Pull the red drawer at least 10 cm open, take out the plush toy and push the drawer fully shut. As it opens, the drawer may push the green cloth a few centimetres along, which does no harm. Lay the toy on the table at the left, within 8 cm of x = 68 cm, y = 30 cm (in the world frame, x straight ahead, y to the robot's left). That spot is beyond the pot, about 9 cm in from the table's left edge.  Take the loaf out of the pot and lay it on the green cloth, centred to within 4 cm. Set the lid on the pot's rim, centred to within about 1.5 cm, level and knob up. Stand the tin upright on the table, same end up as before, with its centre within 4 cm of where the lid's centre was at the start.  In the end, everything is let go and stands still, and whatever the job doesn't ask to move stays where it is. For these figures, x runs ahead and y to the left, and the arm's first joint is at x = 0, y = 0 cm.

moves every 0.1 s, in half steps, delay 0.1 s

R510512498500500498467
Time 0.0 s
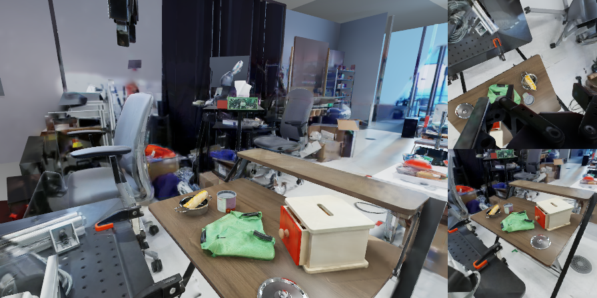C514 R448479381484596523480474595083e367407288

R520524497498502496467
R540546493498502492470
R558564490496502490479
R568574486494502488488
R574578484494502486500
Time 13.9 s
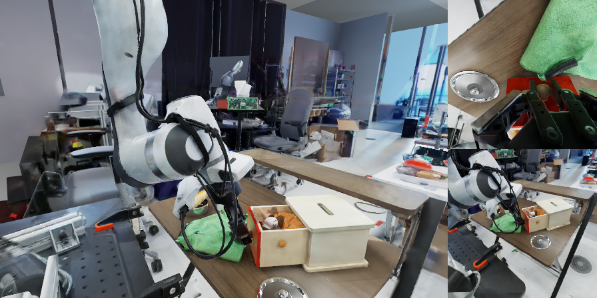C514 R514587368538593504491500600028e435439350

R496500494498500500512
R488488492
R484472490
R474432489
R460394485
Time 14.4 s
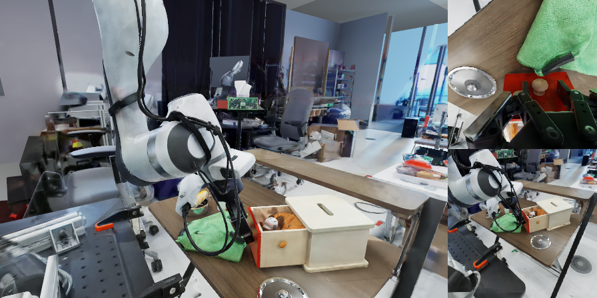C514 R515586369538592504491499600044e435439350

R468392483496502516500
R474406483495502522500
R496416482497502530500
R505434478497500526500
R526454481497500530500
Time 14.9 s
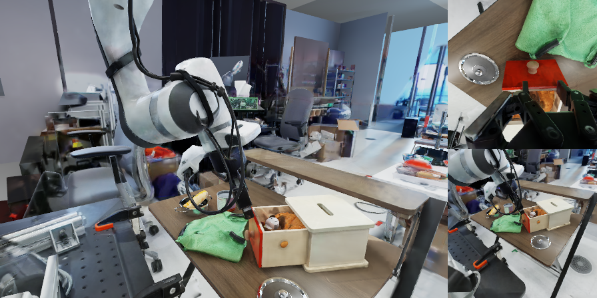C514 R515569370531595503491500600044e432425335

R530480489497500532500
R528498503497500534500
R520510509499500530500
R514518514501500528500
R510526516501500524500
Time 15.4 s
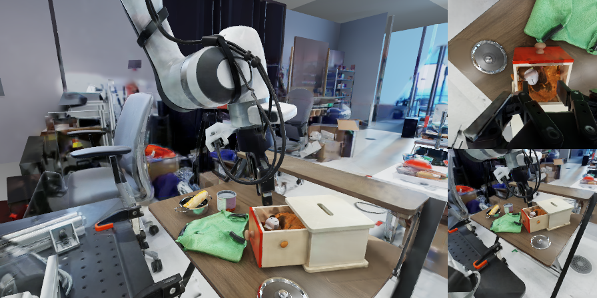C514 R523561367518598500491501600044e436422322

R508528516501500524500
R506528514501500522500
R504526514501500520500
R498524514502500518500
R496524514502502518500
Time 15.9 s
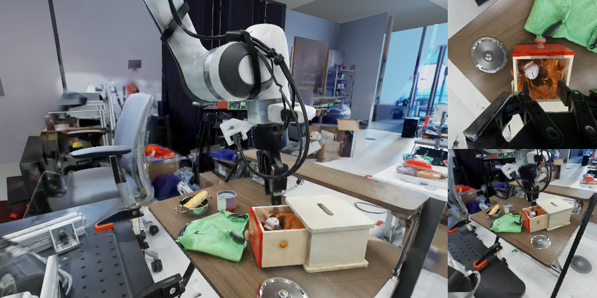C514 R528561367509600499491502600044e441426322

R496524514502502518500
R494522512502502516500
R490524512502500514500
R484524512502500512500
R480524513502500512500
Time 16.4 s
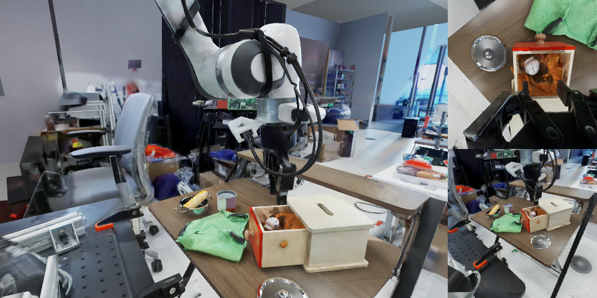C514 R531561367505600499491502600044e443428321

R478522513502500510500
R478522513504502510500
R484518510502502508500
R490512506
R496506502
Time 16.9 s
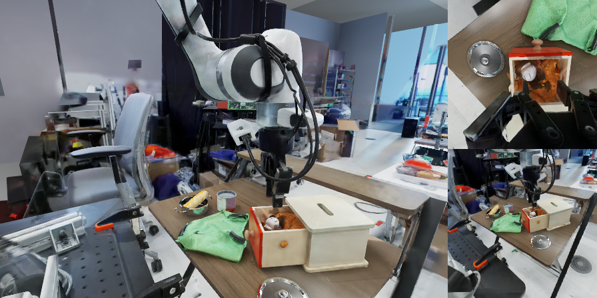C514 R529564369501600500491500600044e444429322

hold
hold
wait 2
R500498498500494500500
R500500498500490500500
R502502496500476500500
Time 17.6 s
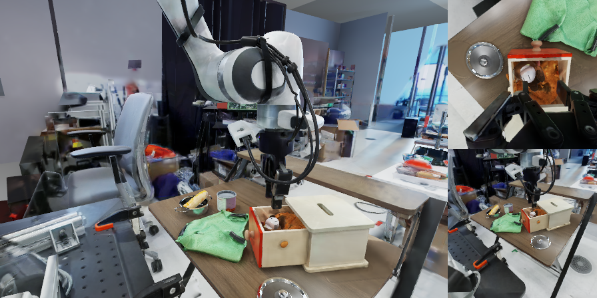C514 R529564369500600500490500600044e445430322

R504502494500466500500
R506504492500456500500
R508506490500450500500
R508508488500446498500
R510510486498446498500
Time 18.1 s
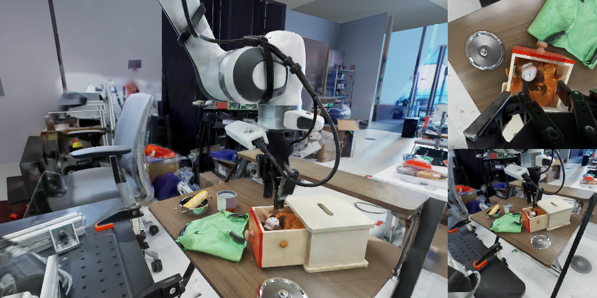C514 R529564369499600501467499594044e446430321

R510510486498448496500
R510510488498450496500
R510508492498458496500
R510506492498464496500
R512520496498476496500
